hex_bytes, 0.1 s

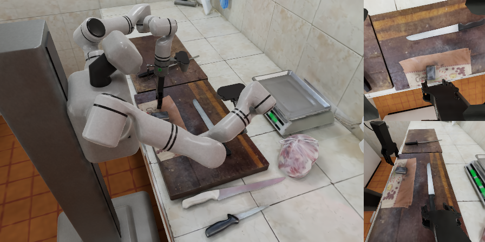R 162 740 725, -17 87 47, 94 0 33, 61. L -103 725 885, -14 99 -3, 15 -1 -99, 62. Camera 867, 0 69 72, 100 0 0

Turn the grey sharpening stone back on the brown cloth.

done
